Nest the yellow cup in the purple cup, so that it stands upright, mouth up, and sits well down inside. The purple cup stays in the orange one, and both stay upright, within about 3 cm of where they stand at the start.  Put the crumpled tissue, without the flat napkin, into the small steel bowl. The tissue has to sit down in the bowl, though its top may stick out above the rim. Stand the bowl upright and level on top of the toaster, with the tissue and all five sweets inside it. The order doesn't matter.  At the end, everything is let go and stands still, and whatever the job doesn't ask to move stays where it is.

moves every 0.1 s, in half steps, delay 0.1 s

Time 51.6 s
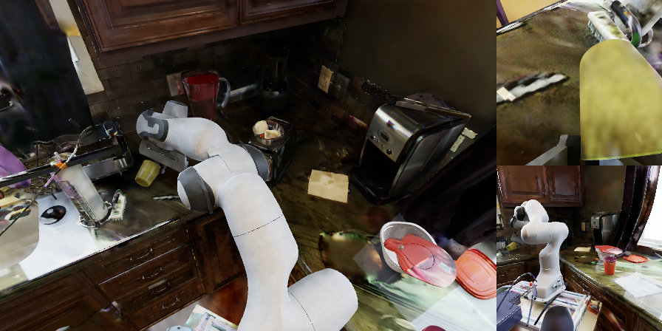C545 R413696439466588467410480538003e488615356

R579388432494538460500
R581394430494538458500
R583398432496538456500
R583400436496540456500
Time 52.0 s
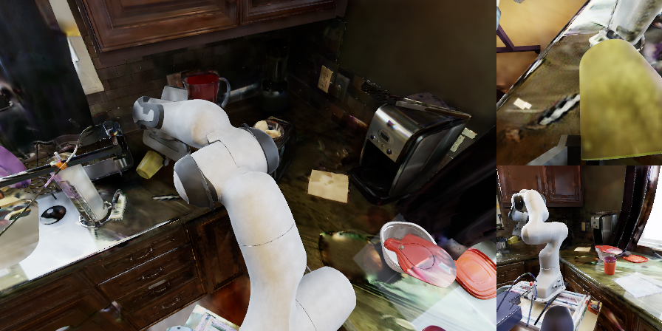C545 R423678431474592469417495555003e491596346

R581400438498540456500
R579400440498540456500
R577398442498538456500
R575398444498538458500
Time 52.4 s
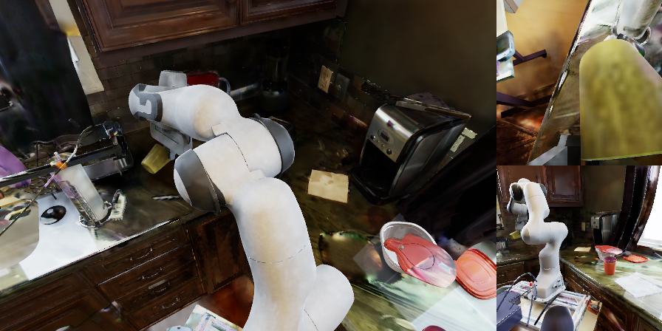C545 R434662422485594470430511570003e496584335

R576396448500540458500
R576396450500540458500
R574396450500540456500
R574396452500540456500
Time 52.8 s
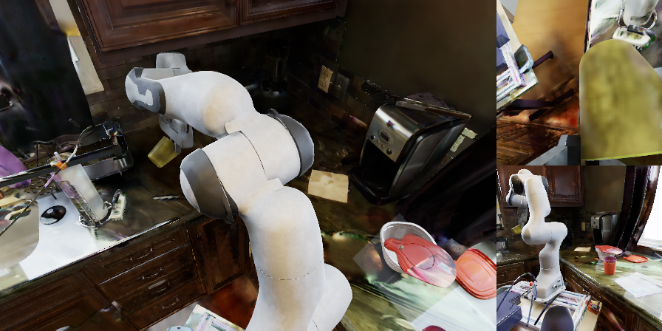C545 R445646413496595469447525581003e502576326

R566406459502536460500
R560414465504534462500
R541444482505524472500
R524470495505516480500
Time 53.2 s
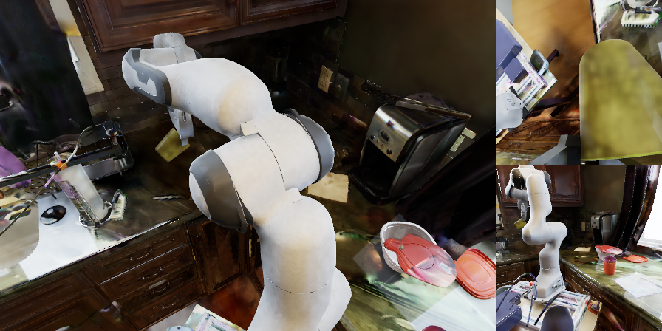C545 R453633406505594466464533587003e507572320

R512490505505508484500
R508500510505506484500
R506500510505506486500
R506498510505506486500
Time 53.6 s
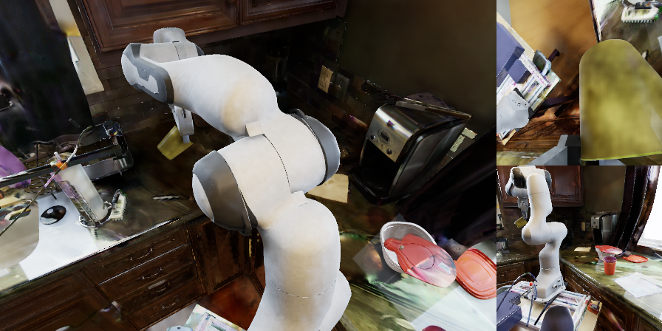C545 R456630404507594466469534589003e508571318

R504496510504504490500
R500496508502502492500
R498496508
R496496510
